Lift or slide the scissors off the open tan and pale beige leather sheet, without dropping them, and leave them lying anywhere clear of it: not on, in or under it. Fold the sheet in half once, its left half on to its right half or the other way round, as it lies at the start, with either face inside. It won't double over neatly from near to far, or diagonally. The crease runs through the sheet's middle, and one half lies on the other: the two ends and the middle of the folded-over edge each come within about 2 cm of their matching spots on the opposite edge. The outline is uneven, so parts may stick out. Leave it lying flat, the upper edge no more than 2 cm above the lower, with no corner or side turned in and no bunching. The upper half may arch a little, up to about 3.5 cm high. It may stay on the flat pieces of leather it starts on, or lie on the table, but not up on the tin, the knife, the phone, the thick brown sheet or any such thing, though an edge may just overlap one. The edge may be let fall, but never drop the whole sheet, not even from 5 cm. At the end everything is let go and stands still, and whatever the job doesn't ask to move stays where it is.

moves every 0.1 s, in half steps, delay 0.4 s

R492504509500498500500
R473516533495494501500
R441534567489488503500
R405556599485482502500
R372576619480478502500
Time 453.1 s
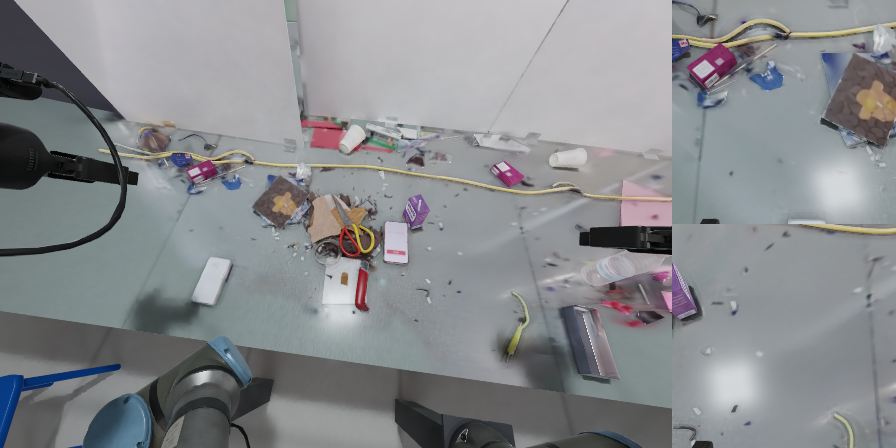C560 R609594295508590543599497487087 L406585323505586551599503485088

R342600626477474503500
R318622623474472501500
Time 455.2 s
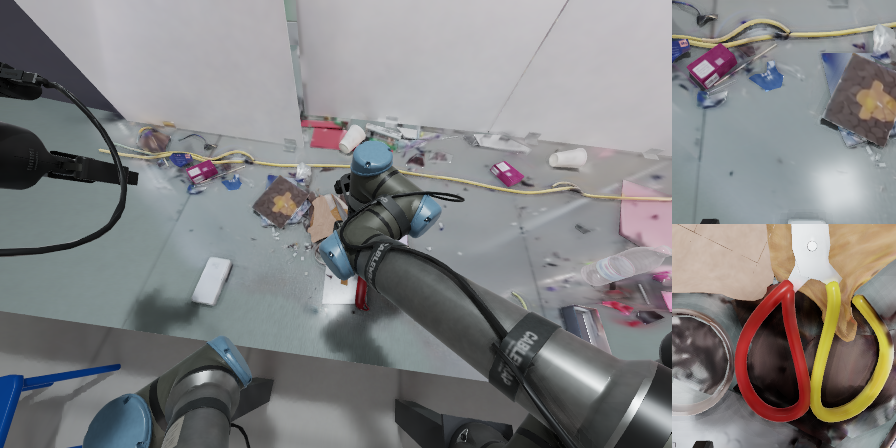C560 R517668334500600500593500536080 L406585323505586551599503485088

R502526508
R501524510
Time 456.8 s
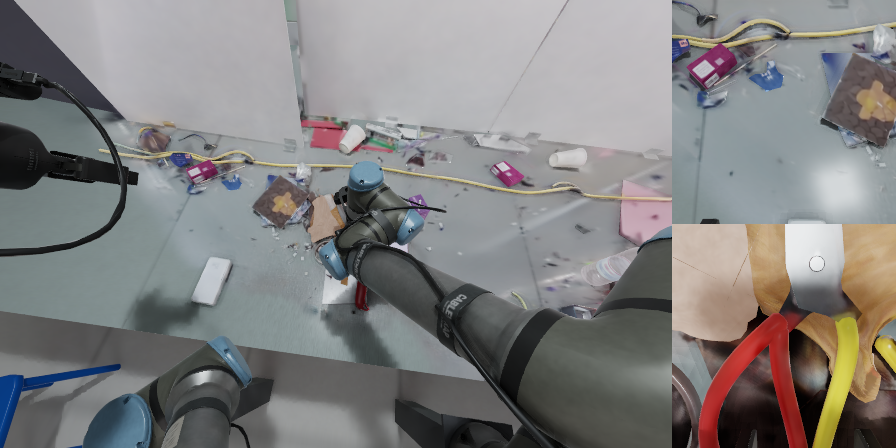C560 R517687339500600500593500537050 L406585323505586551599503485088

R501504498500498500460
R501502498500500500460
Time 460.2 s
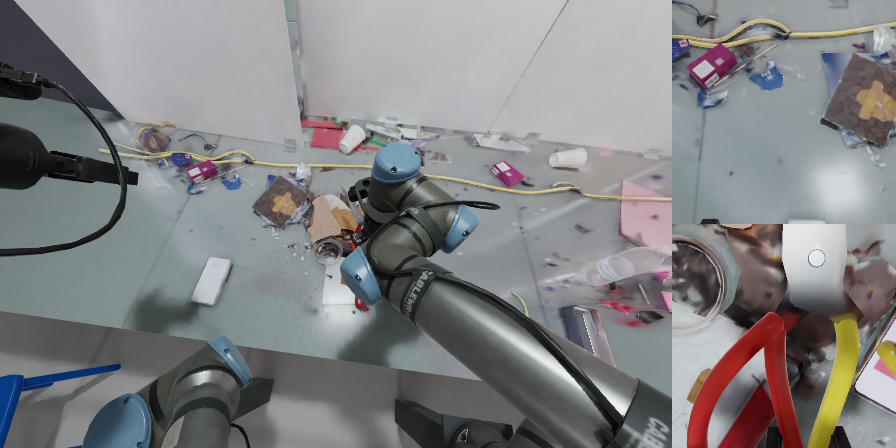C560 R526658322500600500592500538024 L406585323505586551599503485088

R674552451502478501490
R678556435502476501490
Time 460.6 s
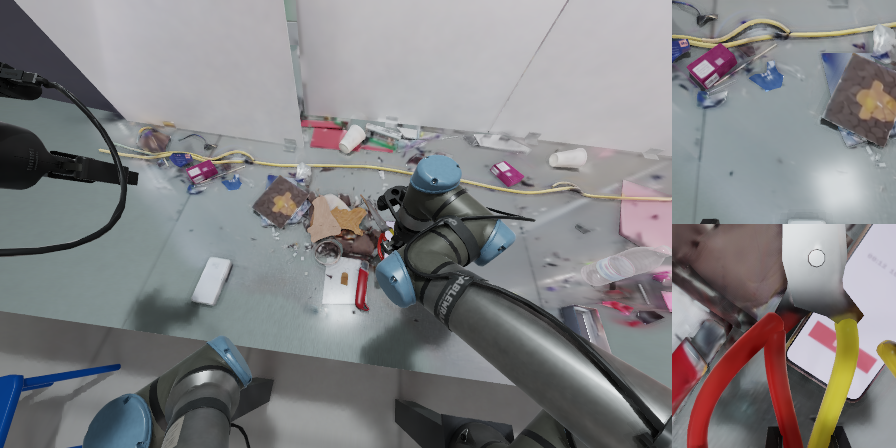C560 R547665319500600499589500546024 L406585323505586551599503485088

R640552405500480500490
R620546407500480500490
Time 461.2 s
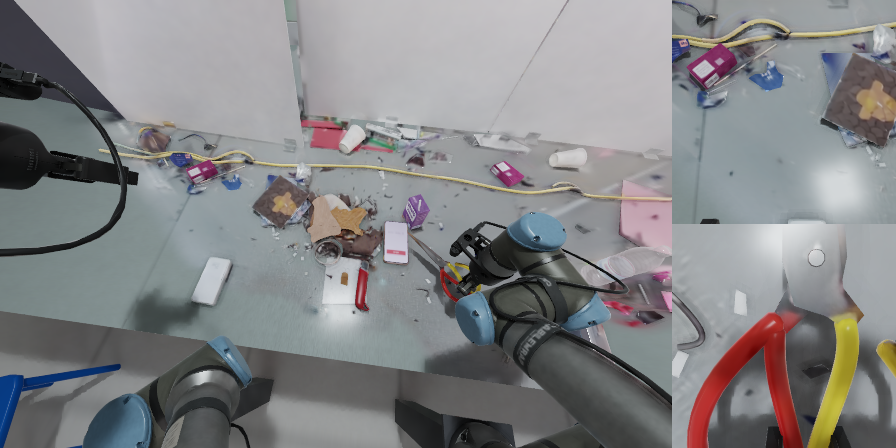C560 R592680298500600500577500564024 L406585323505586551599503485088

R505502496
hold
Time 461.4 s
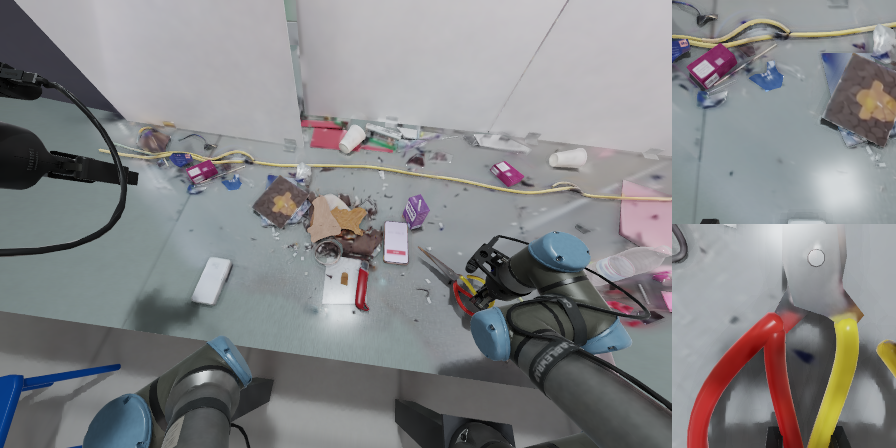C560 R600683291500600500574500568024 L406585323505586551599503485088

hold
hold
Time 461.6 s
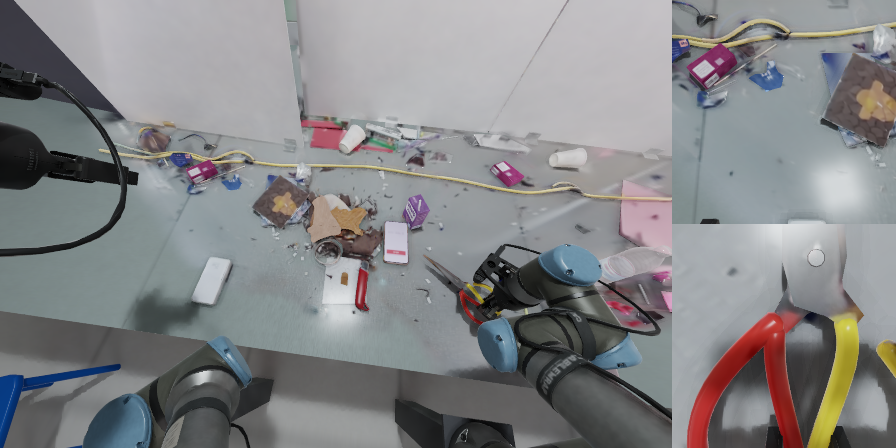C560 R603685287500600500573500569024 L406585323505586551599503485088

R501512498501498503490
R501522498
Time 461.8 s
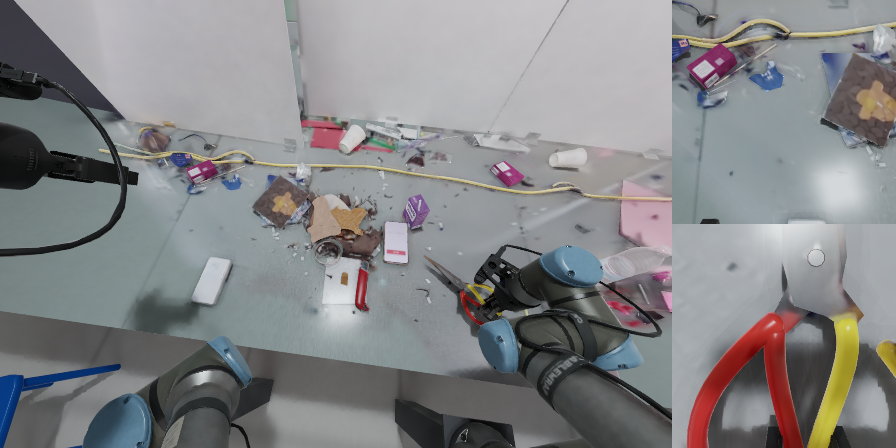C560 R604685287500600500573500569024 L406585323505586551599503485088

R501528498
R500526500
R500522500
R498518499
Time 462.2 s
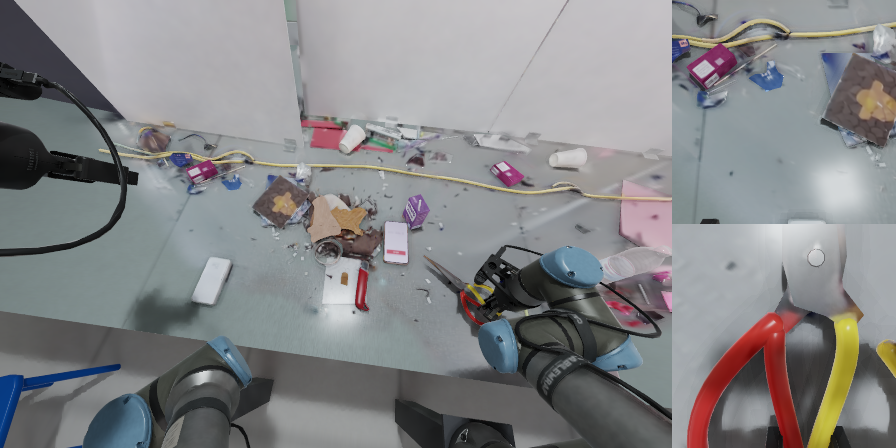C560 R604686287500600500572500569024 L406585323505586551599503485088

R500510500
R500506500
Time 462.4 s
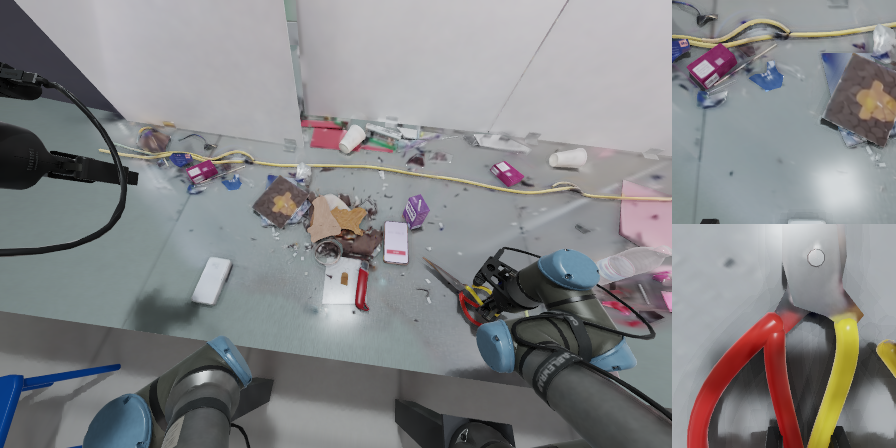C560 R604688287499600500572500569024 L406585323505586551599503485088

R500504500
R499504502
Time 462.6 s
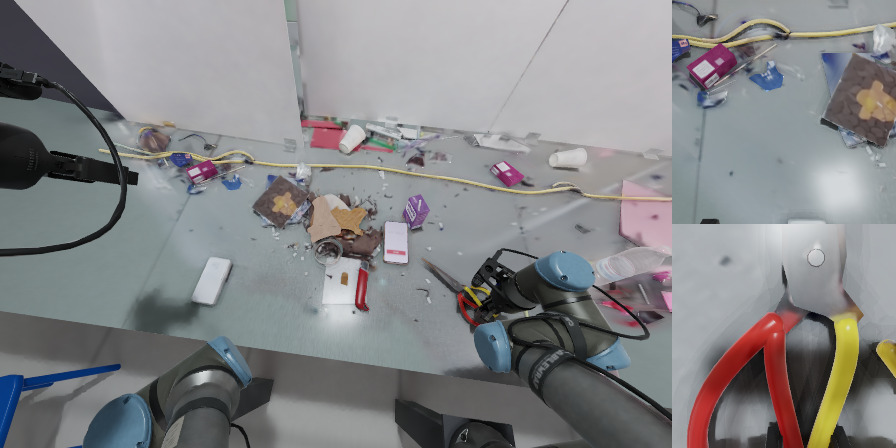C560 R604690287499600500572500569024 L406585323505586551599503485088

R498502499500500500522
R500502500500500500522
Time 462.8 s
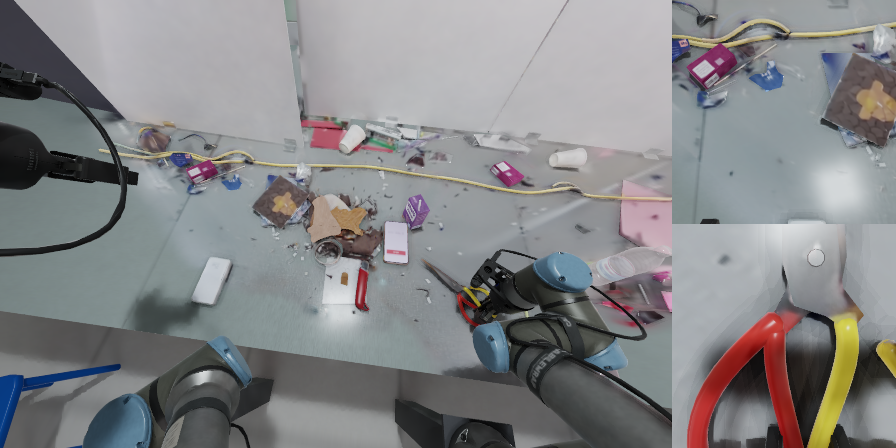C560 R604691287499600500572500569024 L406585323505586551599503485088

R498500499500500500522
R500500500500500500516
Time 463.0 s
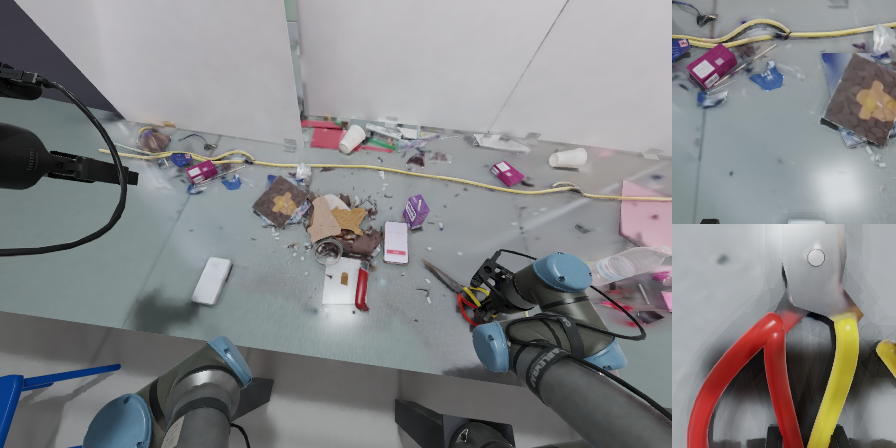C560 R604691287499600500572500569024 L406585323505586551599503485088

hold
hold
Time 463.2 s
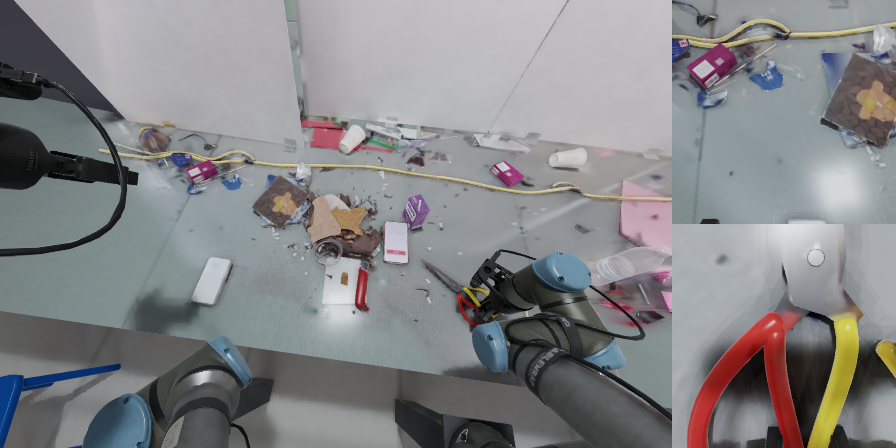C560 R604692287499600500572500569027 L406585323505586551599503485088

hold
hold
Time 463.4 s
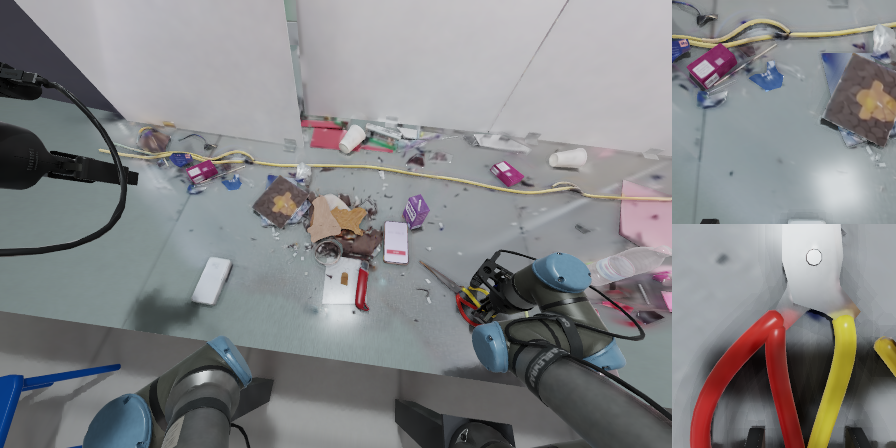C560 R604692287499600500572500569044 L406585323505586551599503485088

hold
hold
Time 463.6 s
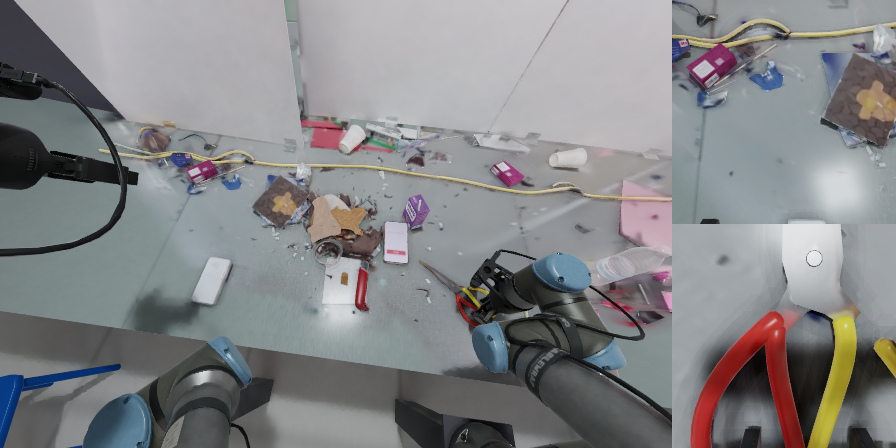C560 R604692287499600500572500569046 L406585323505586551599503485088

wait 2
R500486500
R500470500
R499438502
R499418502
R500392504
R500384504
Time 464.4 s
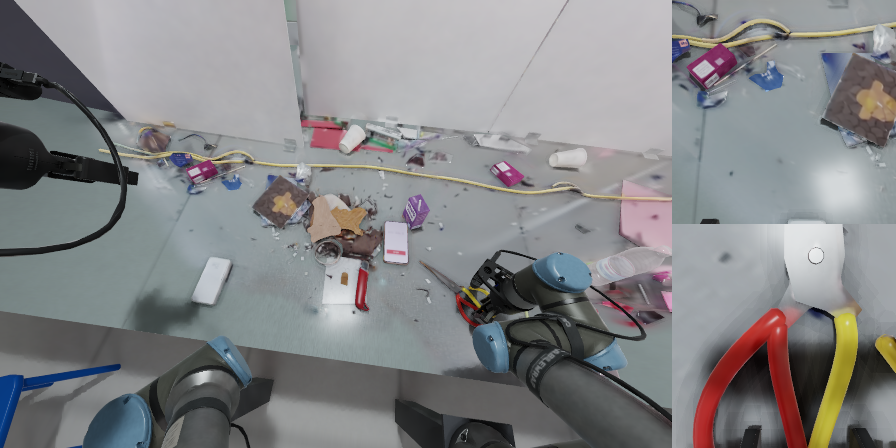C560 R604690286499600500572500569046 L406585323505586551599503485088

R500422504
R499468502
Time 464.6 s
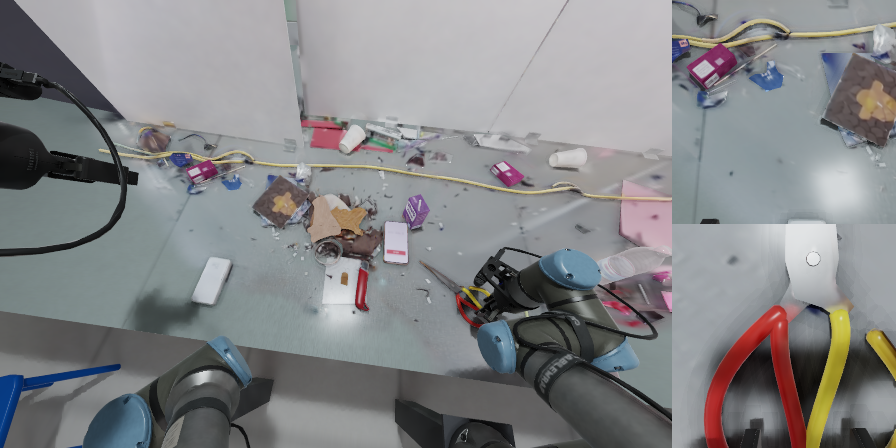C560 R604685286499600500572501569046 L406585323505586551599503485088

hold
hold
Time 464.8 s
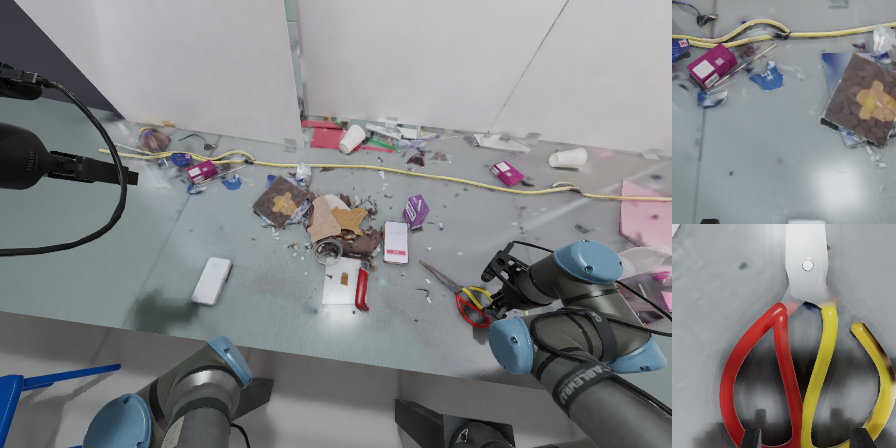C560 R604675286499600500572501569046 L406585323505586551599503485088

hold
R497500505
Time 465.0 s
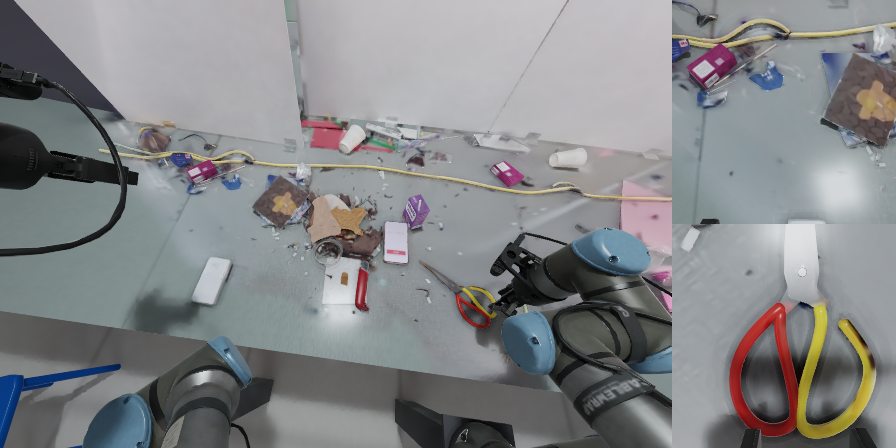C560 R604668287499600500572500569046 L406585323505586551599503485088

R491504518504504500500
R481508540509508501500
R468512560515514502500
R455516574517516503500
R443516587522520506500
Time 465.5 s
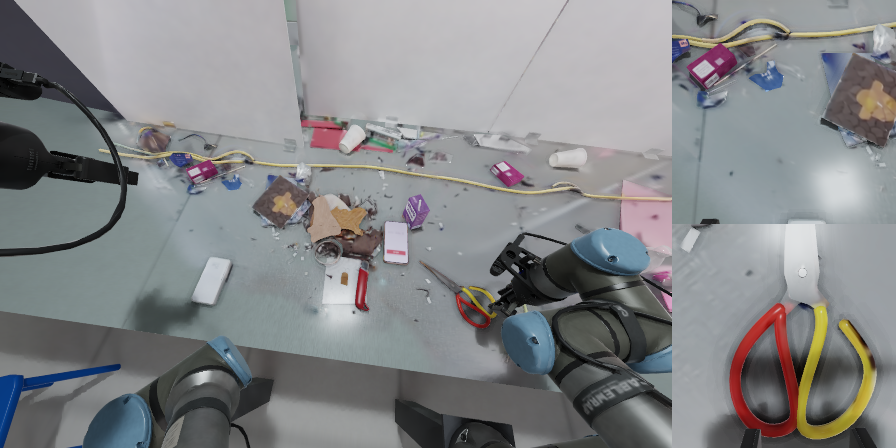C560 R603668287499600500572500569046 L406585323505586551599503485088

R433518595524522507500
R421518599526526511500
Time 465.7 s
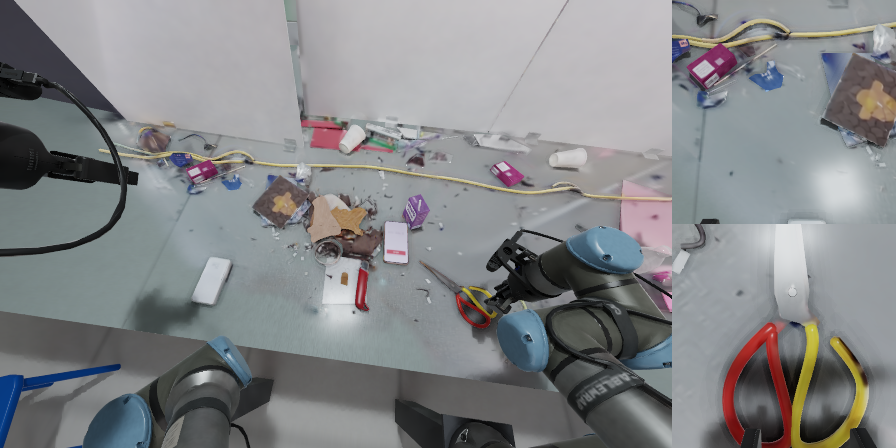C560 R601669291499600504574498567046 L406585323505586551599503485088

R409520599526526516500
R400518596528528519500
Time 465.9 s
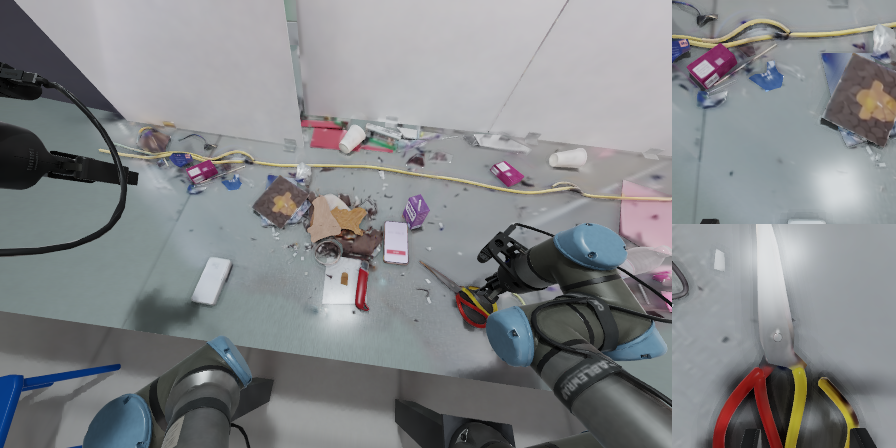C560 R597670298498599510578495563046 L406585323505586551599503485088

R393516592528528524500
R390512581526528527500
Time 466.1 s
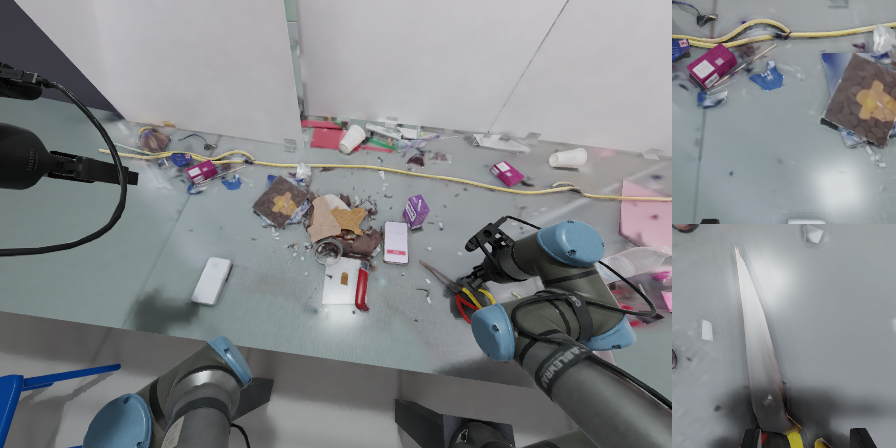C560 R591672307496598518582493556046 L406585323505586551599503485088

R386510572524526531500
R385508559522524532500
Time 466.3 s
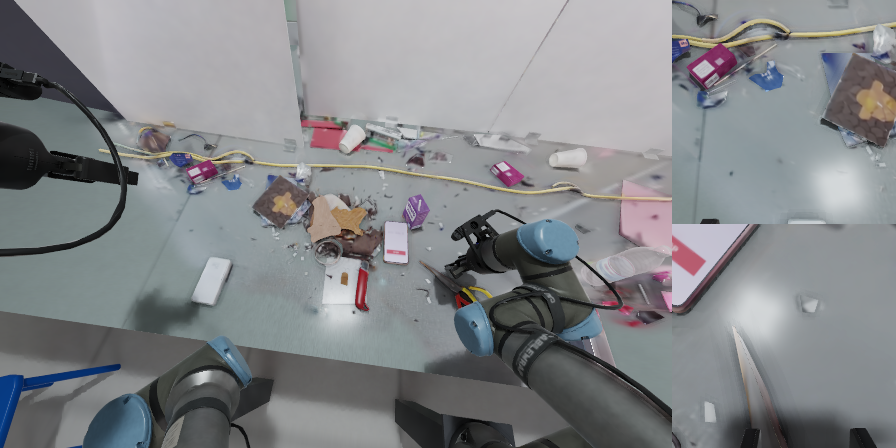C560 R582673317493596527587492548046 L406585323505586551599503485088

R388506546520522533500
R395504535517520534500
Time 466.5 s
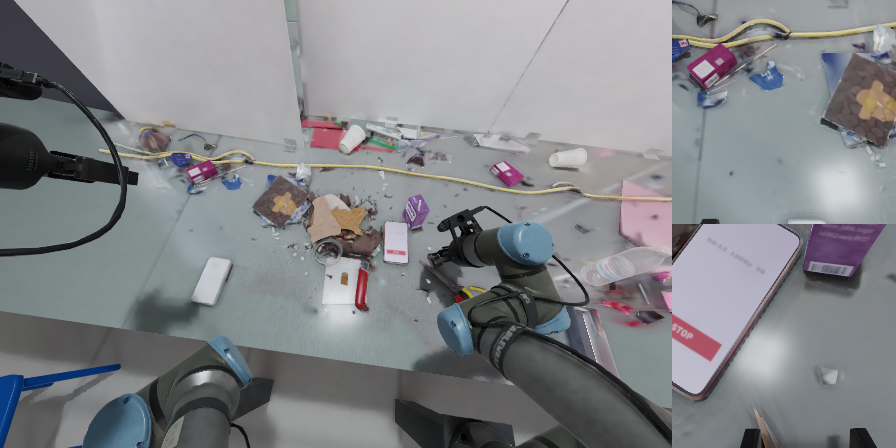C560 R572674325489592537592495539046 L406585323505586551599503485088

R403502525514518534500
R415502516511514532500
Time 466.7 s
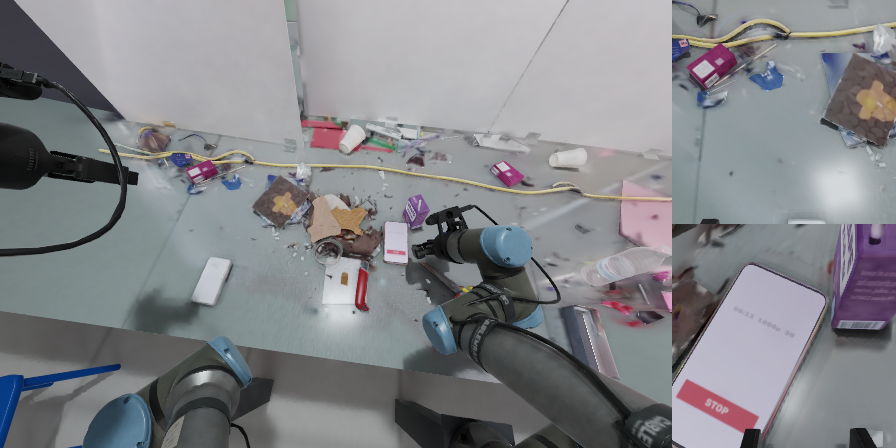C560 R562675331483588545595502531046 L406585323505586551599503485088

R427500509508512529500
R441500504505508522500
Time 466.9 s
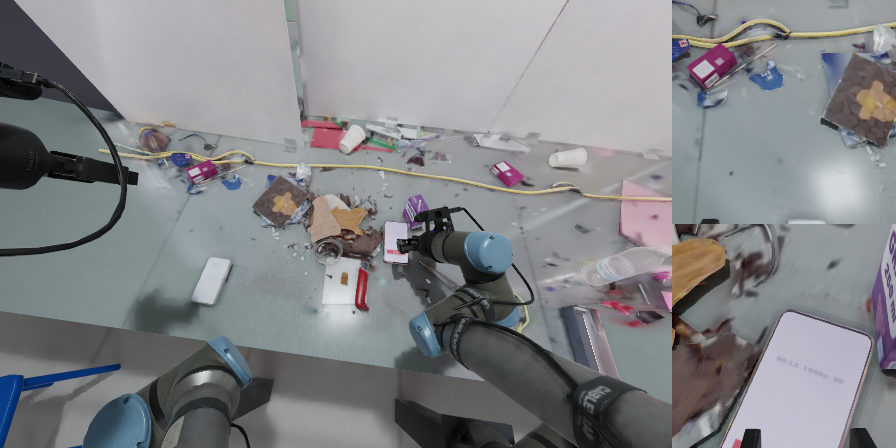C560 R552675336477583552596511525046 L406585323505586551599503485088

R455500501503506518500
R474500501503504511500
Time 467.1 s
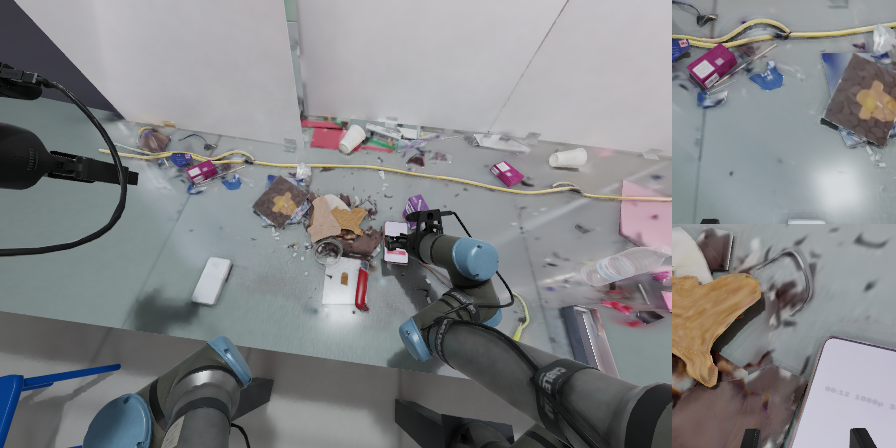C560 R543675338472577557596520520046 L406585323505586551599503485088

R486500501501502505500
hold
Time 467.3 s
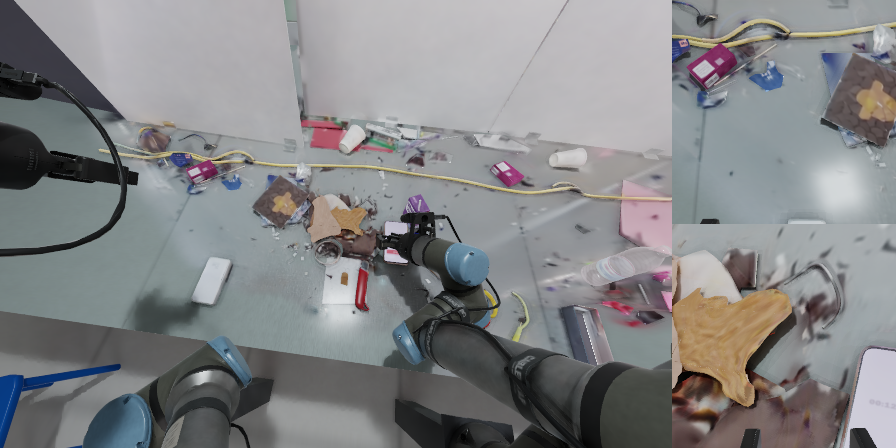C560 R536675339467573560594528518046 L406585323505586551599503485088

hold
hold
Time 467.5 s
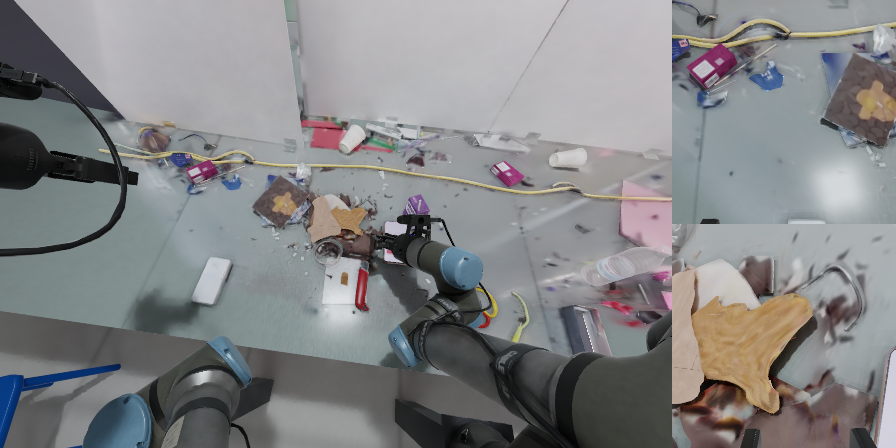C560 R533675339464571561593533516046 L406585323505586551599503485088

hold
L501500503
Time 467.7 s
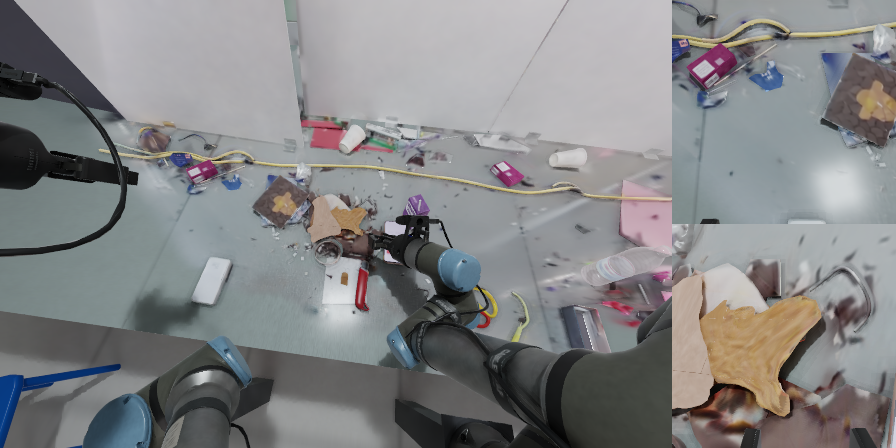C560 R532675339464570562593534516046 L406585323505586551599503485088

L505500515495500497500
L511502532491498492500
L518506551486496489500
L529514569481494489500
L543522587476494490500
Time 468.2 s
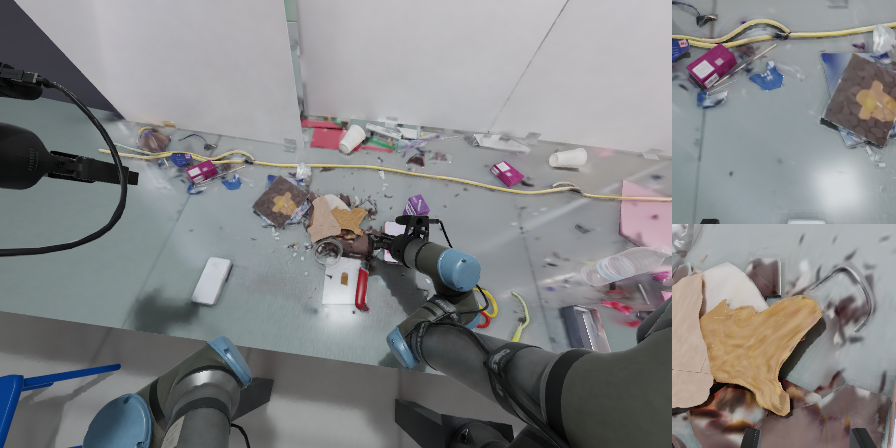C560 R531675339464570562593534516046 L407585323505586550599503485088

L562536603473494491500
L582550615471492494500
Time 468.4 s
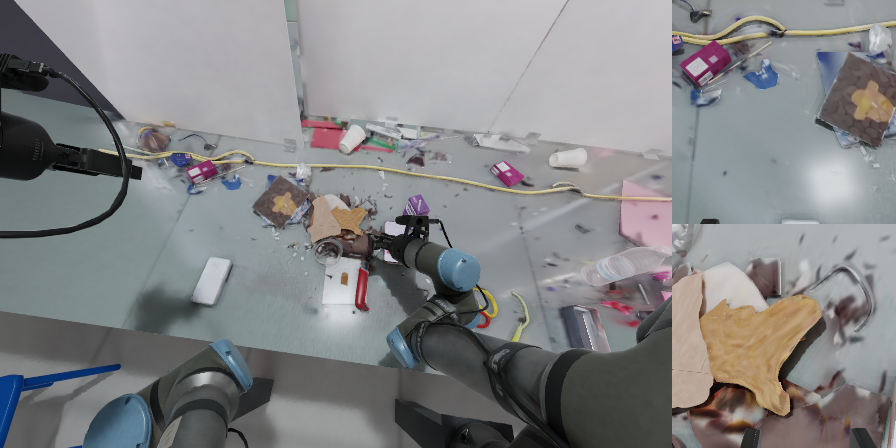C560 R531675339464570562593534516046 L408585326508588547599499485088

L607568624469492497500
L634588626467490501500
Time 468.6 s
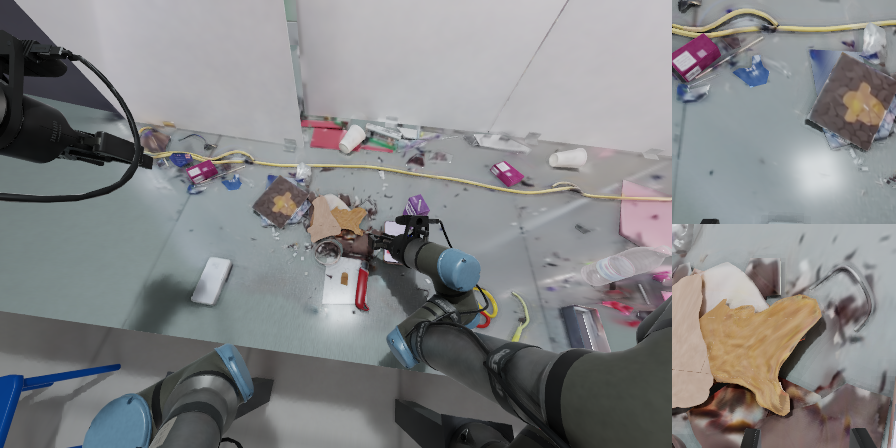C560 R531675339464570562593534516046 L411587333510590542599495487088

L663610620468490506500
L690630608470490510500
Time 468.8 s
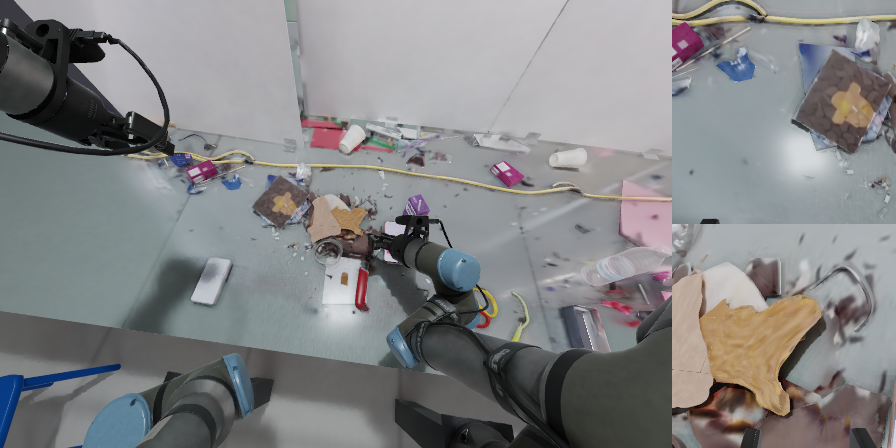C560 R531675339464570562593534516046 L417590342512593534599491490088

L711646588474492517500
L725660564479492520500
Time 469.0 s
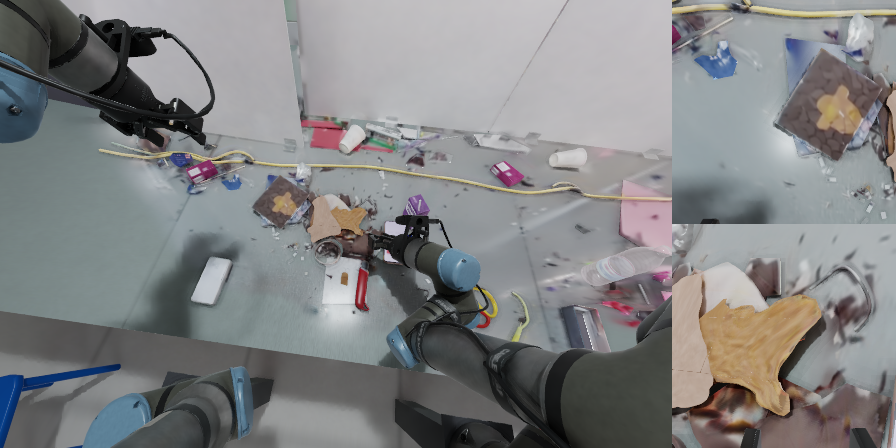C560 R531675339464570562593534516046 L427597354512596525599490494088

L730670537482494522500
L727674511488494523500
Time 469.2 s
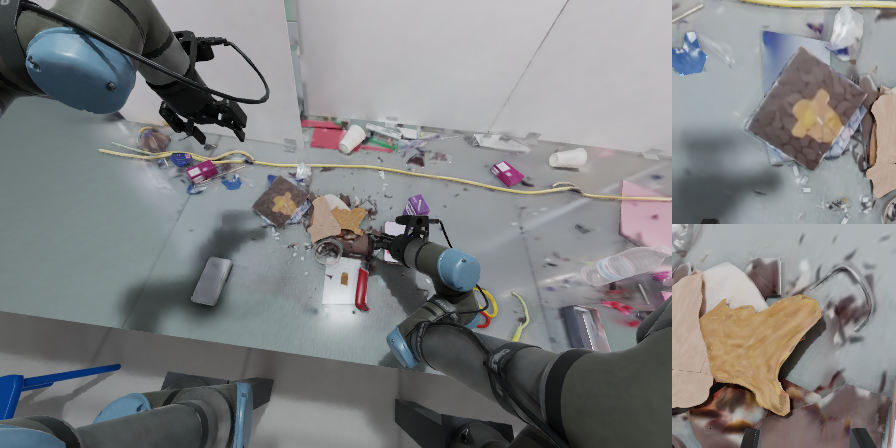C560 R531675339464570562593534516046 L442607365509598515600491498088

L714670487490496524500
L696662467495496523500
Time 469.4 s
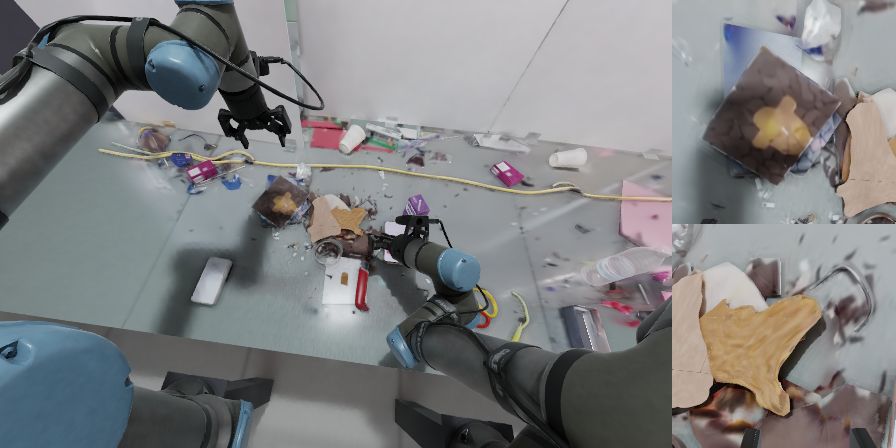C560 R531675339464570562593534516046 L462621373503600507600497501088

L668646454498498520500
L636624454501498517500
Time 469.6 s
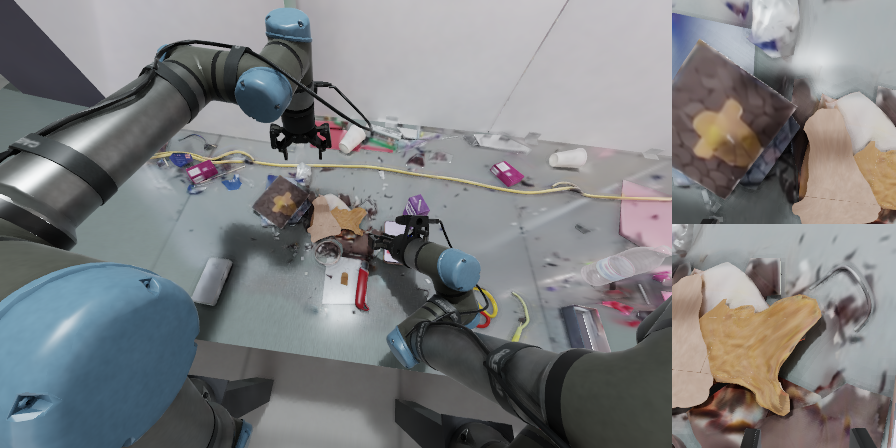C560 R531675339464570562593534516046 L483636376496600502600504503088

L598594461501498514500
L558558474500498507500
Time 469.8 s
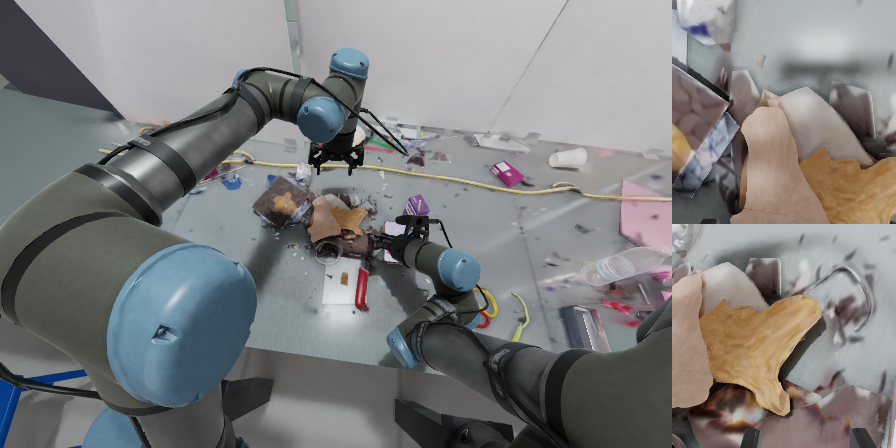C560 R531675339464570562593534516046 L503652374488599499599512504088

L524526487
L507506497
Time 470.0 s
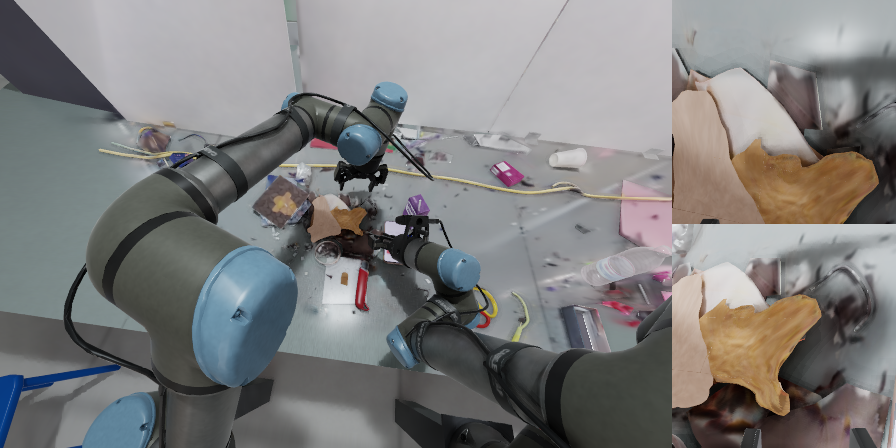C560 R531675339464570562593534516046 L518665370482598498598518505088

L501504498
hold
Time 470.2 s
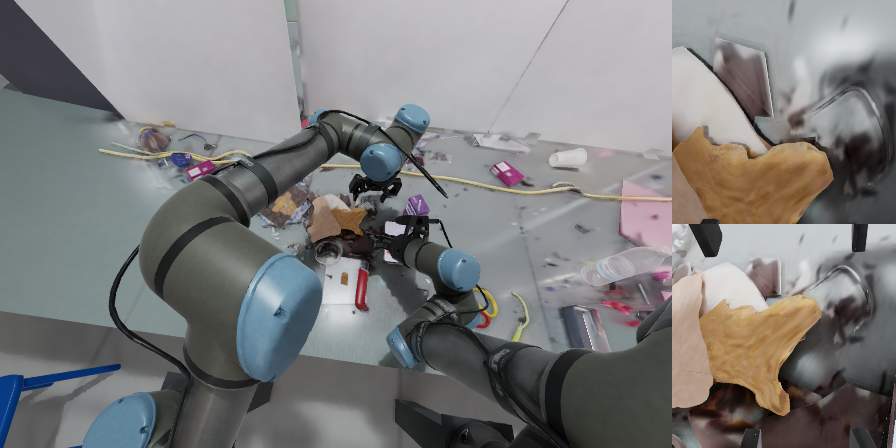C560 R531675339464570562593534516046 L526673366478598499597522506088

hold
hold
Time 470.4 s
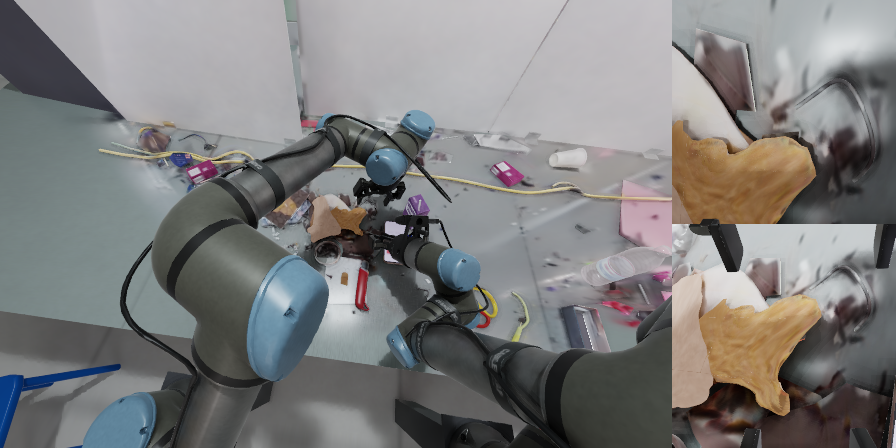C560 R531675339464570562593534516046 L528674365478598499597522506088

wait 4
L498510503500500504460
L497520505500502507460
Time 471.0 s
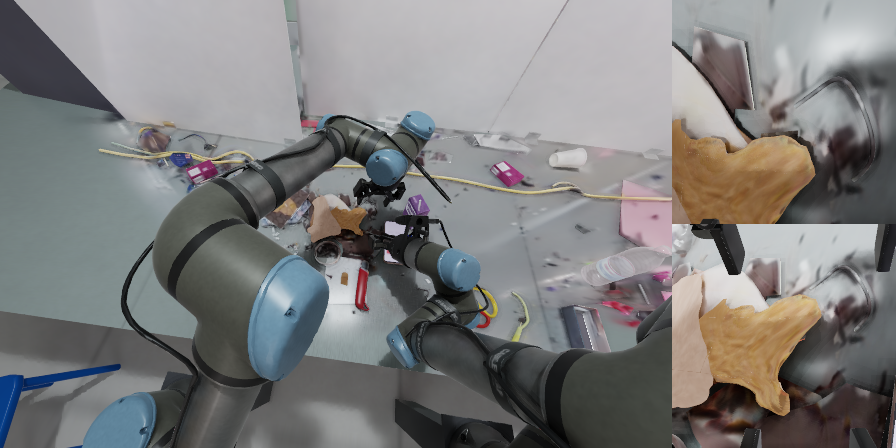C560 R531675339464570562593534516046 L528675365478598499597522506088

L496528507499502509460
L497528505500500507461
L499528506499500506475
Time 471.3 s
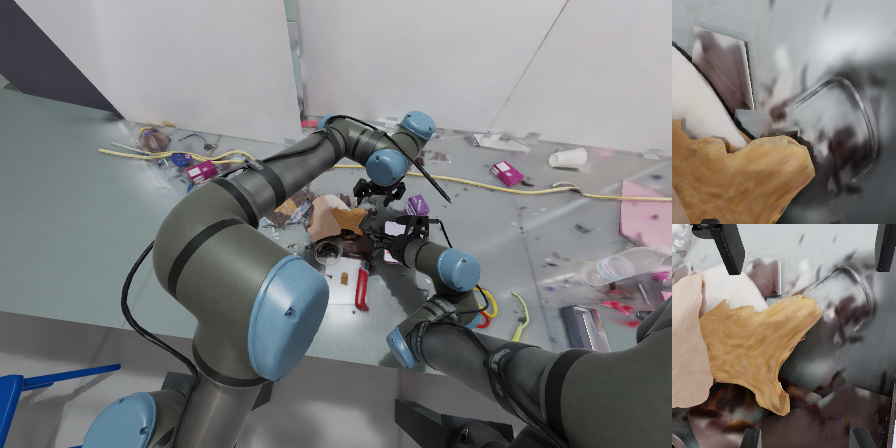C560 R531675339464570562593534516046 L528675365478597498597522506087

L499526506500500507486
L496526507500502507500
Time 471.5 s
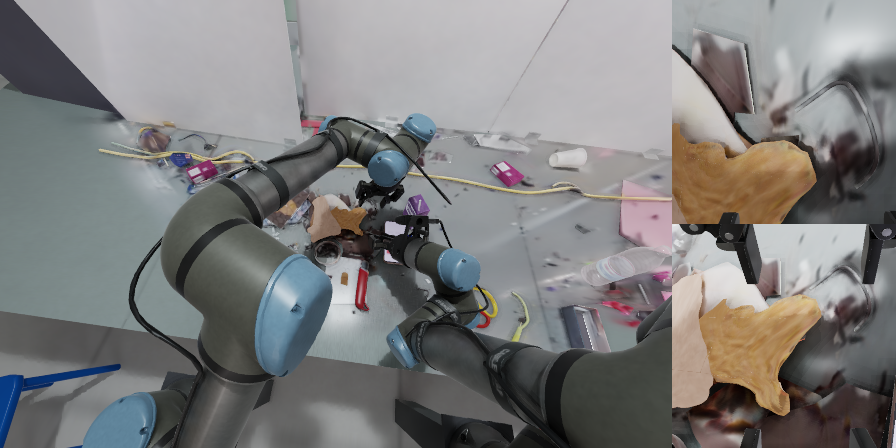C560 R531675339464570562593534516046 L528677366475597498597525505064

L494528506500500507500
L493528503
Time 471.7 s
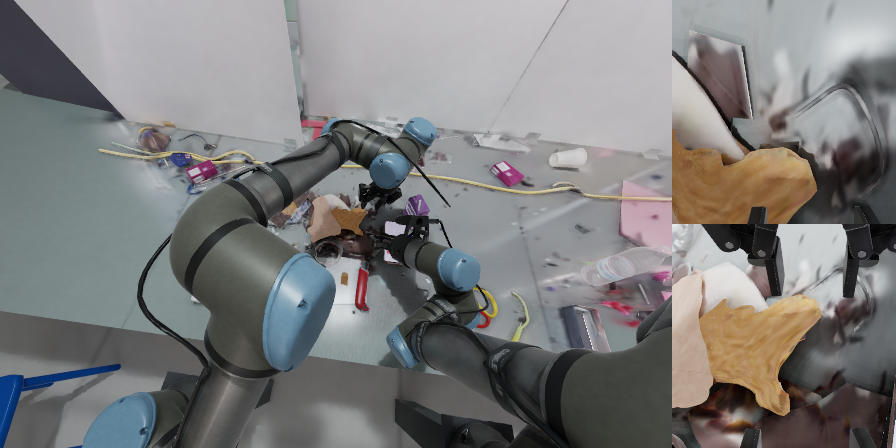C560 R531675339464570562593534516046 L528679366473596498596527505039

L495528501
L491526499
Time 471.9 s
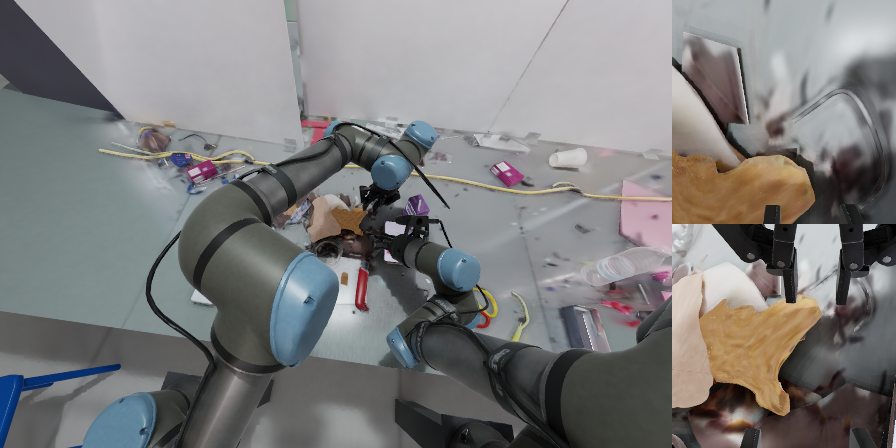C560 R531675339464570562593534516046 L528682367471596498596529505032

L488528500
L490520501
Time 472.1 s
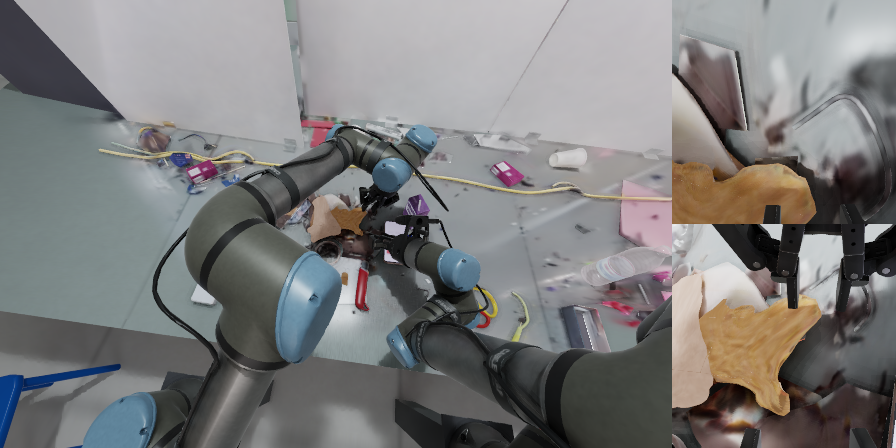C560 R531675339464570562593534516046 L527684367469595498595531505032

L495512501
L497506501
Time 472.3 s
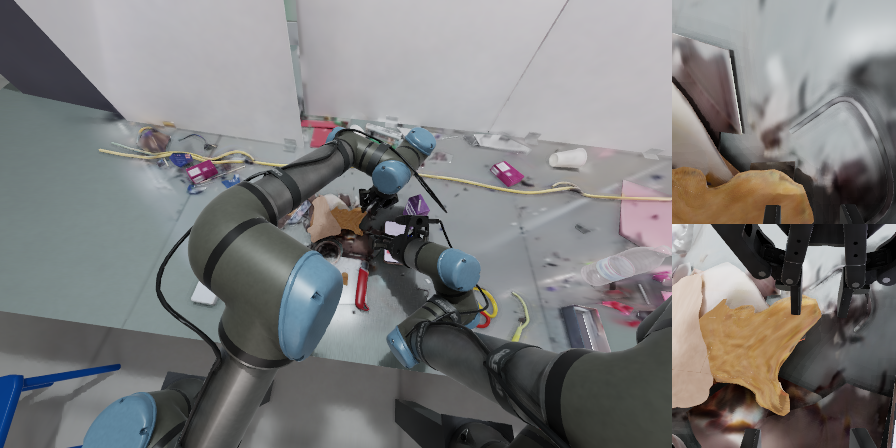C560 R531675339464570562593534516046 L527687367469595498595531505032

L497506501
L497504501499500502468
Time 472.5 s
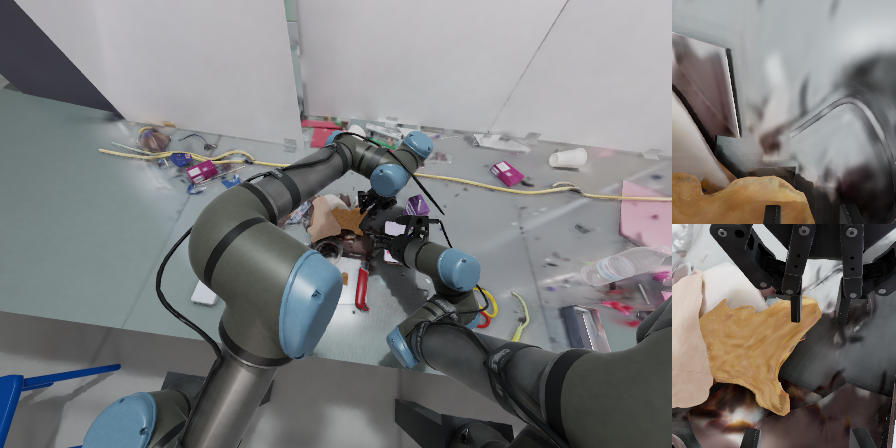C560 R531675339464570562593534516046 L526689367469595498595531505032

L497502501499500502468
L497500501500500500470
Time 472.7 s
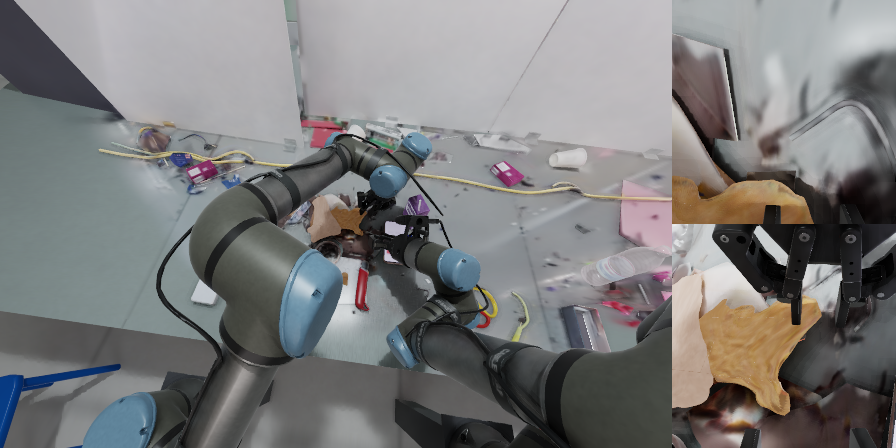C560 R531675339464570562593534516046 L526690367469595498595531505032

L497500501500500500485
L497500501500500500490
